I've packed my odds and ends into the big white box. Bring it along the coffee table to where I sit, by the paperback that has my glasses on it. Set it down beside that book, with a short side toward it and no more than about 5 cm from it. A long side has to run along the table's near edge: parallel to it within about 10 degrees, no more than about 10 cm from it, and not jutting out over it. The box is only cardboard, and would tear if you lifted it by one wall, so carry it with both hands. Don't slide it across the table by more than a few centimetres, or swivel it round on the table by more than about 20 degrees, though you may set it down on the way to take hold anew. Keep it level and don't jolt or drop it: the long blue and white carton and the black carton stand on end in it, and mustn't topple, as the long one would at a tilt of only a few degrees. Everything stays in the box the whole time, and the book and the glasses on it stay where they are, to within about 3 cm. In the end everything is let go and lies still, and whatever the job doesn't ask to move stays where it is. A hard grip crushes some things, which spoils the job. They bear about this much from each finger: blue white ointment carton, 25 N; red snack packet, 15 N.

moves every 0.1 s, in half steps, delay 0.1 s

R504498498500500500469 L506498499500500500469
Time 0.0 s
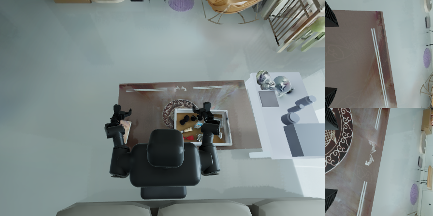C571 R581804368475557578596502529094e575767239 L420810362521561576597498475094e435768236

R509498494500502500469 L512496497499500502469
R528494483497504500473 L541490488494498501472
R544490471496506499487e549484474 L567486480492496501484e496496479
R566484459494508498500e561480466 L599478474492496501495e500496477
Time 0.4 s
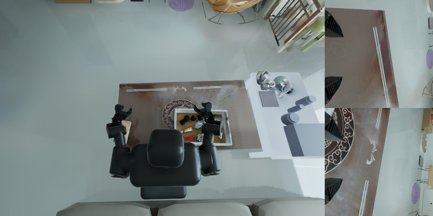C571 R584803366476558578596503527064e576766238 L425809361519563575597498477066e436768235

R580486450491508496500 L614480465488498503500
R581490448492510497500 L629480464487498500500
R583490450494510498500 L628480466487496500500
R582496447491510498500e536478465 L628484466487496500500e547504508
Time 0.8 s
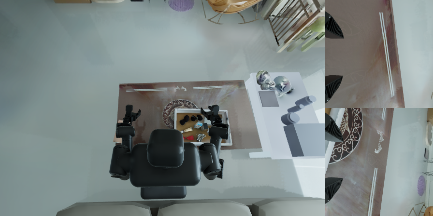C571 R598801357481562576598503522063e585763232 L446807354515571569598498481064e441768233

R584498448492510497500e540476467 L628484469490496500500e540502513
R584504448492510497500 L626490469489498502500
R582510447491510498500 L627494468487498500500
R584514448491510498500 L618498469489496502500
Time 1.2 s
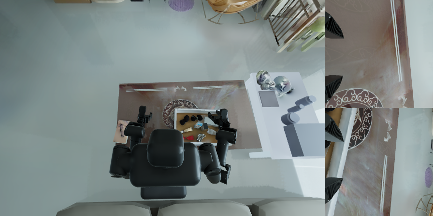C571 R614800347487566574599502515063e591759225 L470806347511577563599498485064e449769235

R584516445492512497500 L618506466488494503500
R582522447492512497500 L630514460483494502500
R582524447491510498500e523480480 L637520458482494504500e503502552
R584528445491510498500e524478481 L638526456482494504500e507500558
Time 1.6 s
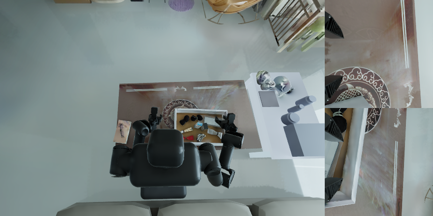C571 R630804337493570571600502508063e594756221 L492806341508582557599498490064e450769241

R585532444491510498500 L632532457482498504500
R581540446491510498500 L624534461485498504500
R582540447491510498500 L621532466488496503500
R570536453493510500500 L603530470489498504500
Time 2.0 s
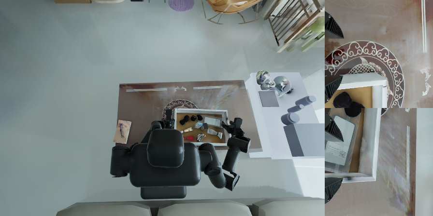C571 R645811327498574567600501502063e598753219 L518812332504588547600498496064e453769253

R561532458493508500500 L584526478492500504500
R536522475496504499500 L550516490
R522512484 L524508495
R509504494 L508502499
